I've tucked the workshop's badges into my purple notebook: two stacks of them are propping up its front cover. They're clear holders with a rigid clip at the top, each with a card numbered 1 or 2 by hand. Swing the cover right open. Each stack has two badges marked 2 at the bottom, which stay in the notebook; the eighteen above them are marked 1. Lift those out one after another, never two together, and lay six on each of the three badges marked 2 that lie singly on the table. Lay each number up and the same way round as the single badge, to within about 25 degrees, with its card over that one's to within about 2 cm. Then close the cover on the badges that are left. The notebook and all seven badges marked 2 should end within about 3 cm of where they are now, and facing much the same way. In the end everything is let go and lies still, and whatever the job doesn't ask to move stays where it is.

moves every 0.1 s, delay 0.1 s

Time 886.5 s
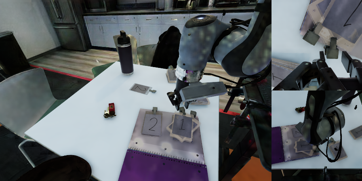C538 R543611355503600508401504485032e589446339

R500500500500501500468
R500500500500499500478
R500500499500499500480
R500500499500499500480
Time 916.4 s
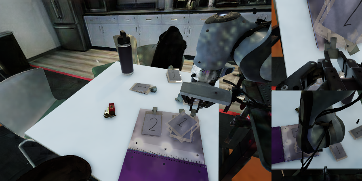C538 R554608351502600506411499547021e592442334

R461462561499546495490
R451472571498554495490
R446483577498557494490
R444500579497556494490
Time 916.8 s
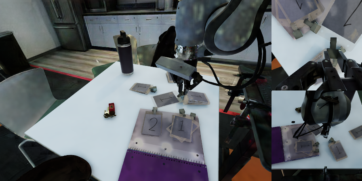C538 R542595371508600502447503585021e596439339

R442515582497553494490
R446534574498540495490
R451548565498529496490
R463554544498517496490
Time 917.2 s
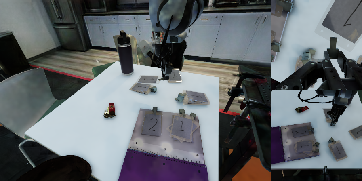C538 R528595394510599496491505599021e589447346

R472554526498509497490
R480547510498504498490
R485538502498502499490
R488528499
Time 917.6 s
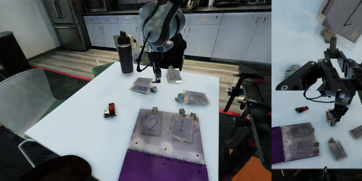C538 R523607400513599495497505600021e581458350

R490521499
R491515500
R492512501
R493511501
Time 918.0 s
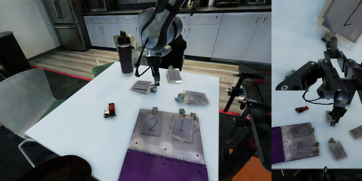C538 R522609400513599495497505600021e579462351

R494511500
R494512499
R495511499
R497508500
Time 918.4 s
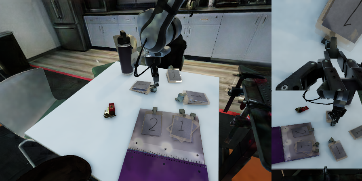C538 R521611400512599494499506600021e579463351

R498504500
hold
R500498500
R501497499
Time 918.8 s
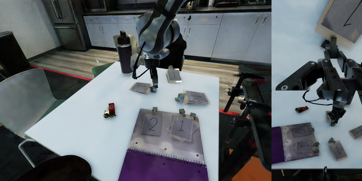C538 R520613400512599494499507600021e578465352

R502497499
R502498499
R502498499
R502498499
R502498499
R502498499
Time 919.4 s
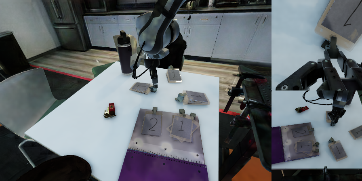C538 R520613400512599493498507600021e578465352

R502498499
R502498500
R502498500
R502498499
R502498499
R501498499
hold
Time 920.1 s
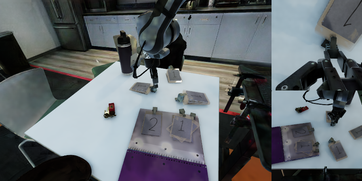C538 R520612400512599493498507600021e578465352

hold
hold
hold
hold
R499500500500500500516
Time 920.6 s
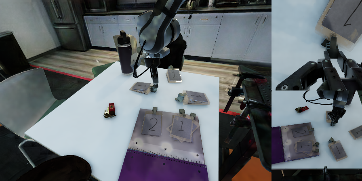C538 R521612400512599493499507600021e578464352

R499500500500500500516
R499499500500500500516
R499498500500500500507
R500492500
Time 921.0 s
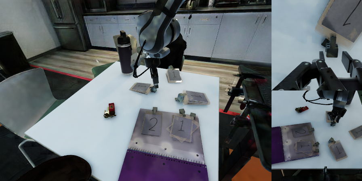C538 R520612400512599493498507600037e578464352

R500487500
R503478495500494500500
R506470491501488500500
R513468481501475500500
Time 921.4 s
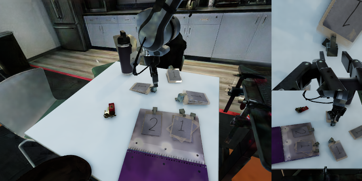C538 R520609399511599493496508600036e579462351

R518469473502465500500
R524478462502454501500
R527486455502446503500
R530493449502440504500
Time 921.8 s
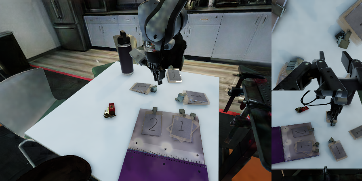C538 R524601389513599498454508589036e585452347

R531496447501438504500
R531496447500437504500
R530495448499437505500
R529498450499442504500
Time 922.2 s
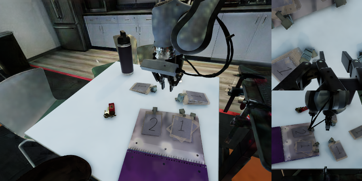C538 R532601375510599503414507551036e590445343

R527502451498447504500
R523509457499459503500
R518515463499468503500
R512518475500480503500
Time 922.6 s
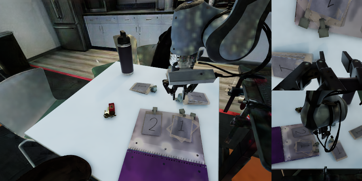C538 R542604359505600504400505498036e593441341

R506521483500489502500
R500523492501494502500
R496524497501496502500
R494523500501497502500
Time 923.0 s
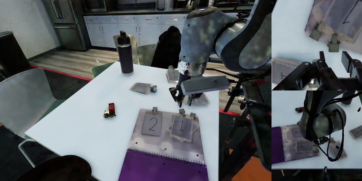C538 R546607355504600504401505490036e592442340

R492521501
R490517502
R489515502
R489512501
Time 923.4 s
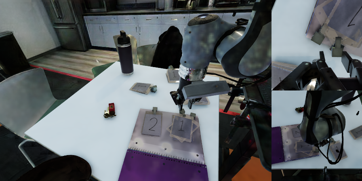C538 R547611354504600504401504489036e589445340

R490510501
R490508501
R490507501
R490507501
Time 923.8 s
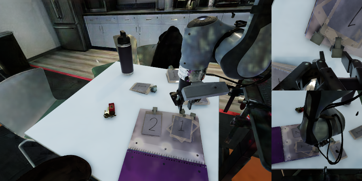C538 R546612354504600504401504489036e588446340

R491507501
R492507501
R495506500
R497504500
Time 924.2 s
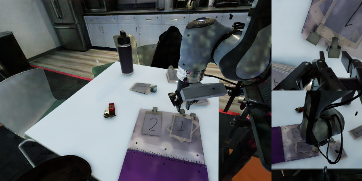C538 R544613355503600505401503487036e587448340

hold
hold
R500498500
R501498500
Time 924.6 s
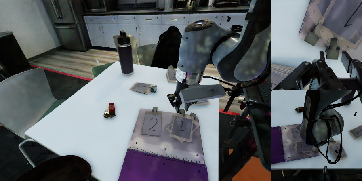C538 R544614355502600505401503487036e586449340

R501498500
R501498500
R501498500
R501498500
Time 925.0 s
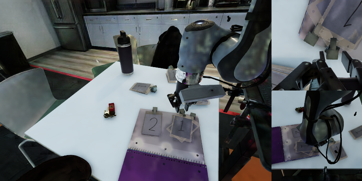C538 R544614355502600505401503488036e586449340

R501498500
R501498500
R501498500
R501498500
R501498500
R501498500
R501498500
R502498500
R502499500
R502499500
hold
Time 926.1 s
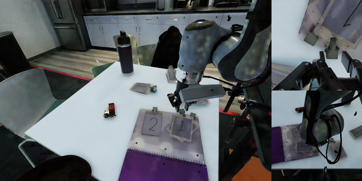C538 R544614355502600505401503488036e587448340

hold
hold
hold
R500500500500501500464
R500500500500502500464
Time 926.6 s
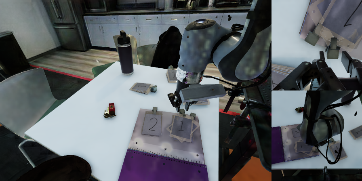C538 R544614355502600505401503488033e587448340

R500500500500501500468
R500500500500500499478
R500500500500500499480
R500500500500500499480
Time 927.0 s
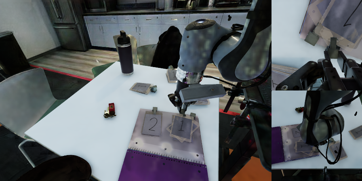C538 R544614355502600505401503489020e587448340

R500497500500500499480
R500493500
R499486500
R499480501
R498472506500507500490
R497466511501514499490
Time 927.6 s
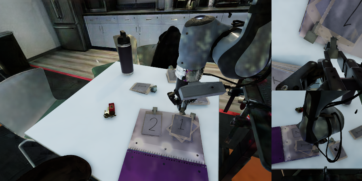C538 R543610355503600505401503489020e589445340

R493463520501527499490
R489463526501536499490
R483472535502546498490
R477482542502552497490
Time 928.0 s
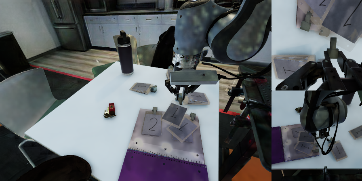C538 R541599363506600506403504522020e595439340

R473493547502556497490
R470501549501558496490
R469508551501559496490
R467513552501559495490
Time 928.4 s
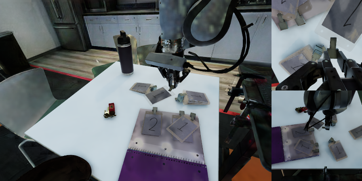C538 R535593376511599502432506573020e595440341

R467517553500555495490
R466520554500551495490
R469529549499541496490
R471537544499533497490
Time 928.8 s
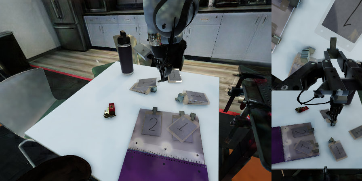C538 R528593389515599496475508596020e589446344

R476543533499521498490
R480546525499513499490
R484543514499506500490
R487538507499503500490
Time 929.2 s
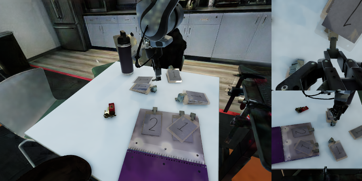C538 R523602399516599493497507600020e582457348

R489531503
R490525502
R491519502498502502490
R492515503498502502490
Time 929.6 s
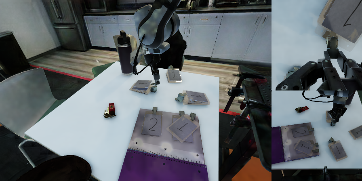C538 R522607399517598494497507600021e579461349

R493514503498502502490
R493513502498502502490
R493513502
R495512502
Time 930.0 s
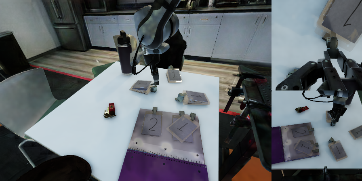C538 R521608399516598493499508600021e579462350

R496510502
R497506502
R498502501
hold
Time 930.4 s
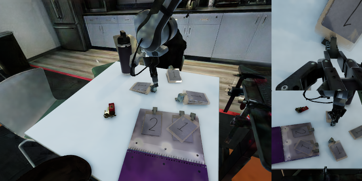C538 R520611400516598491500509600021e578465352

R500498500
R501498500
R501498500
R501498499
R502498499
R502498499
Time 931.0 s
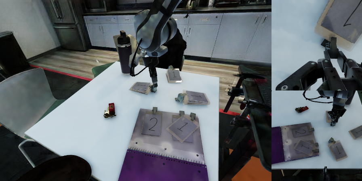C538 R520611400515598492499509600021e578465352

R502498499
R502498499
R502498499
R502498499
R502498499
R502498499
R501498499
R501498499
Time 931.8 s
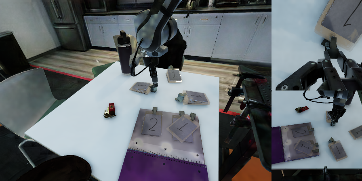C538 R520611400515598491499509600021e578465352

hold
hold
hold
hold
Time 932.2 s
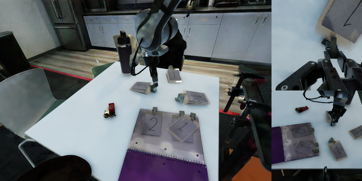C538 R520610400515598491499509600021e578464351

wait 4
R500500501501500500516
R500499501501500500516
R500498501500500500516
R500498501500500500507
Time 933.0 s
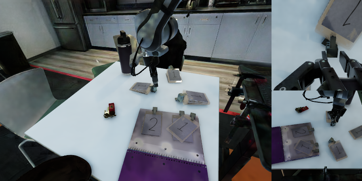C538 R520610400515599492499508600037e578464351

R500492500
R501487500
R507478490500492500500
R513471481501485500500
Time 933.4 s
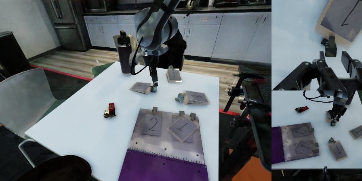C538 R520608400514599492498508600036e579461350

R527471461502470502500
R538474445503458503500
R550482429502449505500
R557488418501445505500
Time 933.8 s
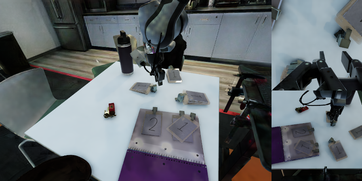C538 R527602388512599500463505593036e585452344

R561497414500444506500
R562504415499444506500
R557510423498453505500
R551515430498462504500
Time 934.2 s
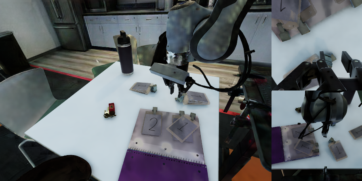C538 R545605363505600504419502559036e592443338

R536516449499476503500
R523517464499486502500
R509517481500493501500
R500519493500496500500
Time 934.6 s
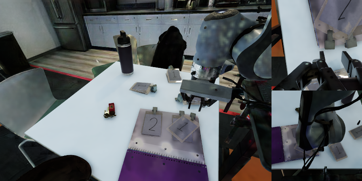C538 R556609349502600504410500543036e592442335

R495519499
R493519500
R491517499
R491516499
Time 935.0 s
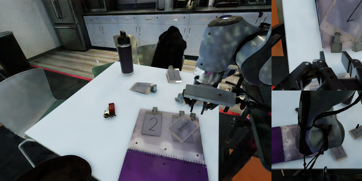C538 R557612349502600505409500542036e590444334

R491513499
R491510499
R491508499
R491507499
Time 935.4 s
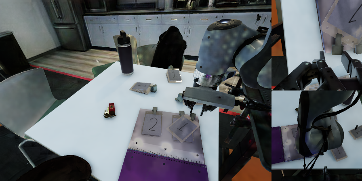C538 R557614349502600505409500541036e588446334

R492507499
R495506500
R498504500
hold
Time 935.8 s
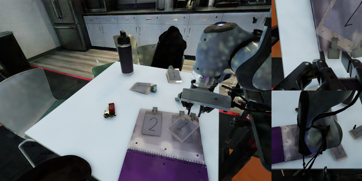C538 R555615349502600504409500541036e587447335

hold
R501498499
R501498499
R501498500
R501498500
R501498500
R501498500
R501498500
R501498500
R501498500
R501498500
R501498500
R501498500
R501498500
R501498500
hold
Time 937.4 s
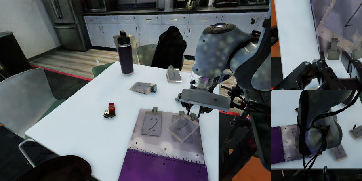C538 R555616349502600504409500541036e587448335

hold
hold
hold
hold
